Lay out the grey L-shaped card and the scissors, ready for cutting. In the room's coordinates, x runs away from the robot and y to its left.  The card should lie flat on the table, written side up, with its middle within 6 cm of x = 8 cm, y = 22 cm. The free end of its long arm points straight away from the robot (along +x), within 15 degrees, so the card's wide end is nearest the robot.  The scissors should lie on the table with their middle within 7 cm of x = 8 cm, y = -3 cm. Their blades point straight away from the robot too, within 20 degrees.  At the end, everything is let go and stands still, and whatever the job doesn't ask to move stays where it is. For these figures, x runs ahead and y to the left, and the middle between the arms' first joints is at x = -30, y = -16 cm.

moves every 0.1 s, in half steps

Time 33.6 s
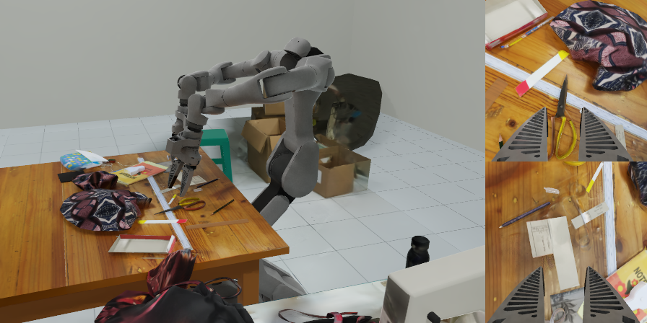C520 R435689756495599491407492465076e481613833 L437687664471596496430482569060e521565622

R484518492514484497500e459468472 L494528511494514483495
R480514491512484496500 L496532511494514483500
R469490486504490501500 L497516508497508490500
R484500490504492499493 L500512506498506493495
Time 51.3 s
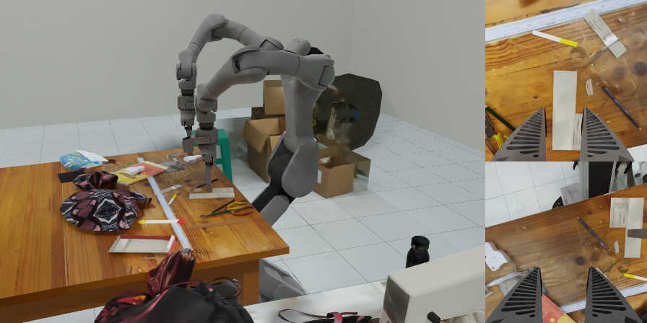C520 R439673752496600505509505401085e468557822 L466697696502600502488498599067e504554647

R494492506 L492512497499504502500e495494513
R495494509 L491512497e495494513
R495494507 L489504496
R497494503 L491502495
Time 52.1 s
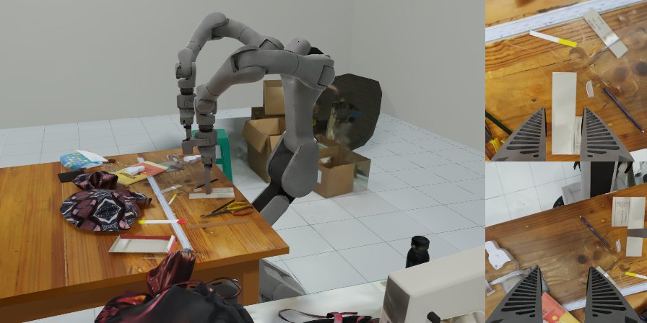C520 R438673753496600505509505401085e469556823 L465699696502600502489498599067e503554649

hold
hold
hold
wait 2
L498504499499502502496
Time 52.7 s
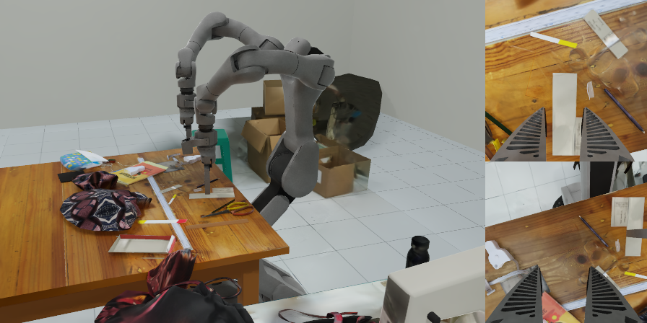C520 R438672753496600504509505401085e469556823 L464699696501600502490499599066e503554649

L498508499
L500510500
L499512502
L499512502
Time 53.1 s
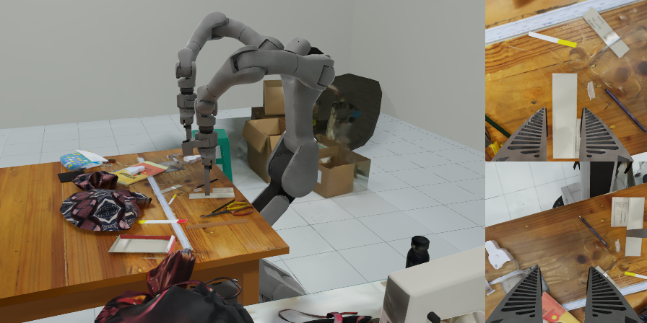C520 R438672753496600504509505401085e469556823 L464701696501600501491499600063e503555649

L498512499
L498512499
L497512501
L499512502
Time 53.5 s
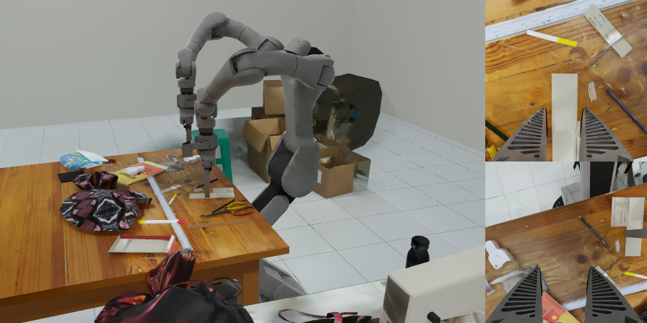C520 R438672753496600504509505401085e469556823 L464703696501600501491499600063e502557650

L500510500
L500508500
L498506499
L498508499
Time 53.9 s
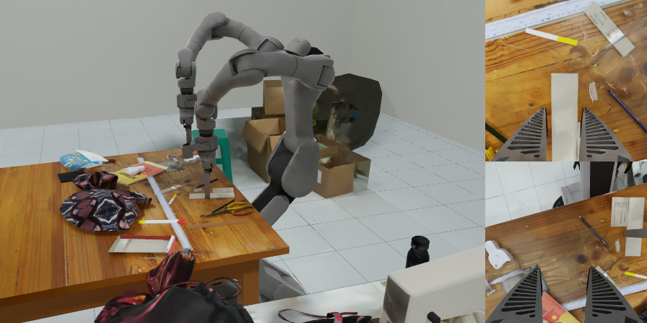C520 R438672753496600504509505401085e469556823 L464704695501600501491499600063e502557650

L497508501
L499508502
L498506499
L498506499
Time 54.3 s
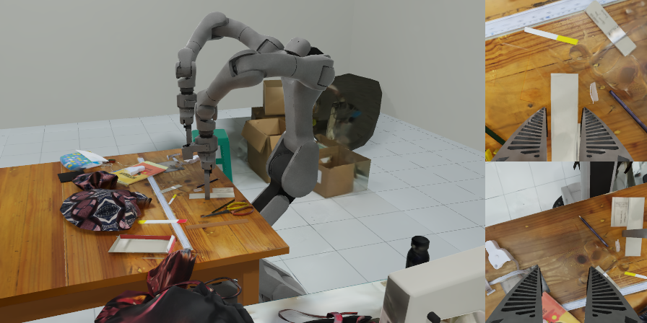C520 R438672753496600504509505401085e469556823 L464705696501600501491499600063e502558650

L498508499
L500500500
hold
hold
L501498498
L501496498
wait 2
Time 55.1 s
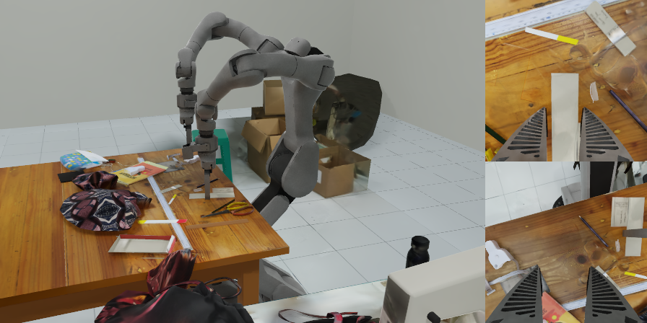C520 R438672753496600504509505401085e469556823 L464704695501600501491499600063e502558650

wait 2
L497502501500500500492
L497504501501500498492
L497504501
L503502503
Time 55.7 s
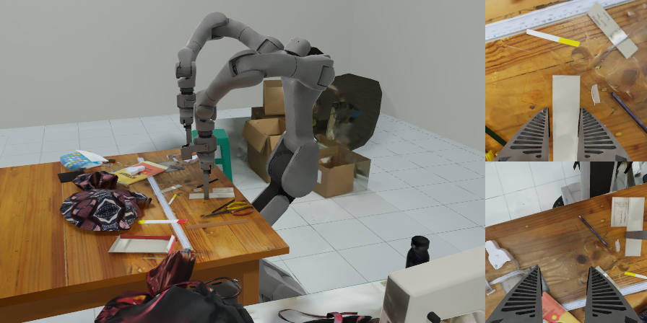C520 R438672753496600504509505401085e469556823 L463705695501600501491499600054e502558650

L502502505
L502502505
L505502504
L505502504
L502502505
L502502505
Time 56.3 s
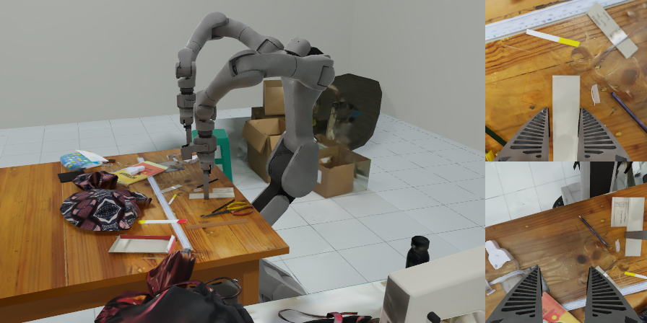C520 R438672753496600504509505401085e469556823 L463705695501600501491499600054e502558650

L504502506500500500482
L504502506500500500482
L504502501501500498491
L504502501501500498491
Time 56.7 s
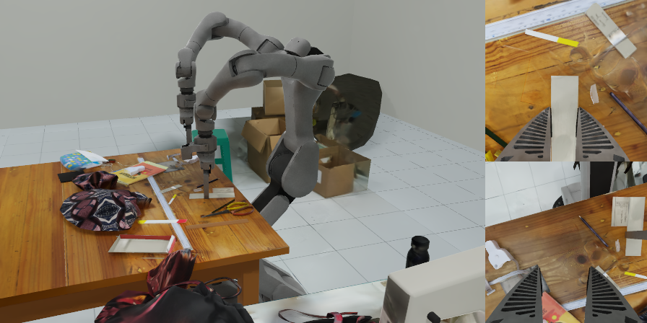C520 R438672753496600504509505401085e469556823 L463705695501600501491499600046e502558650

L504502501500500500491
hold
hold
hold
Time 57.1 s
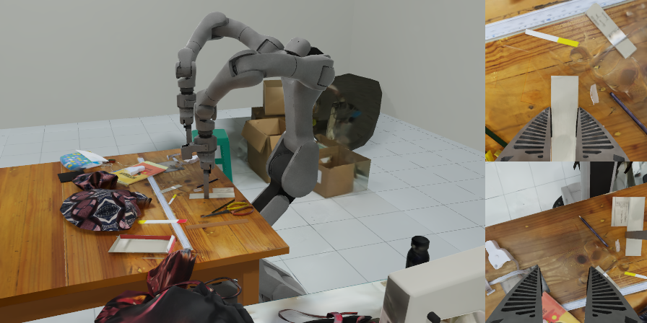C520 R438672753496600504509505401085e469556823 L463705695501600501491499600046e502557650

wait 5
L508456496501500498505
L512410490
L516424468503496499500
L521460444502494501500
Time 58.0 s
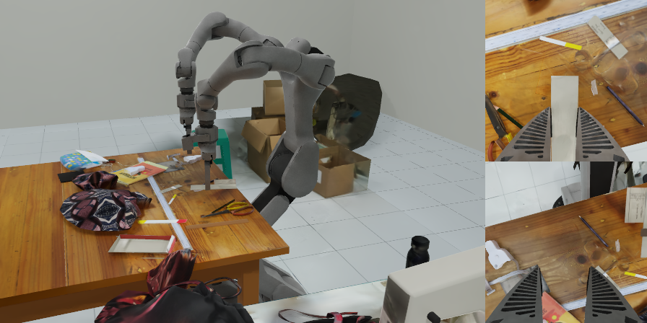C520 R438672753496600504509505401085e469556823 L466693690501600502490499599046e507550645

L527478433501492498500
L511484459
L509492457499496502500
L517496440
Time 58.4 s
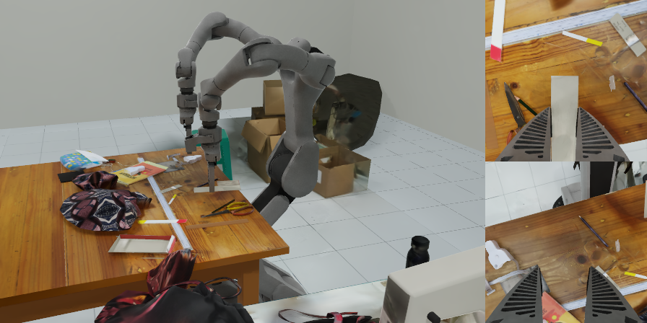C520 R438672753496600504509505401085e469556823 L470692680502600501486499599046e513547638

L522494429502494501500
L512494455e526482482
L512496455500496500500e524482487
L515492442499498502500
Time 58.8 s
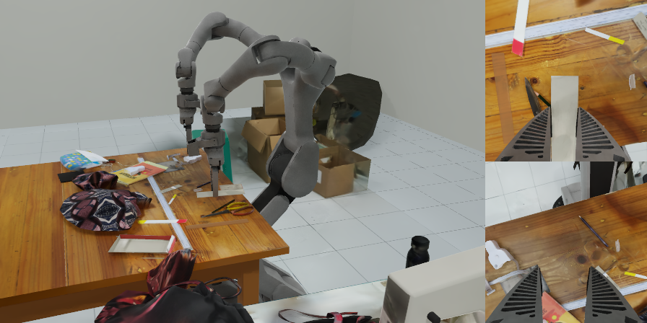C520 R438672753496600504509505401085e469556823 L474691669502600502483498598046e519545632

L519494430499496502500
L511494457
L511494457500496500500
L519496441500496500500
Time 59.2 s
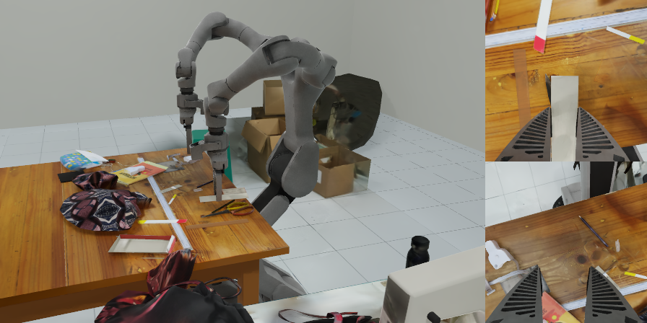C520 R438672753496600504509505401085e469556823 L478691658502600502480499598046e526545627

L522496429500494500500
L512496455
L510496455501496503500
L517498440e537494481
